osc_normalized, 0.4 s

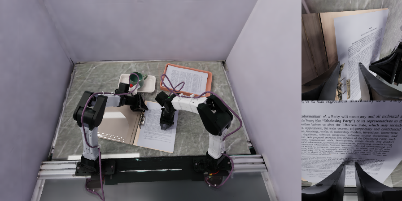R 222 -68 17, -1 10 -99, -24 -97 -10, 18. L 342 45 31, 17 -78 -61, -14 -63 77, 35. Camera -180 31 957, 53 -2 -85, -3 -100 1

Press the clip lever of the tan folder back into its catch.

[0.000, 0.000, 0.000, 0.000, 0.000, 0.000, 0.59, -0.087, 0.001, 0.129, 0.002, 0.006, 0.001, 0.19]
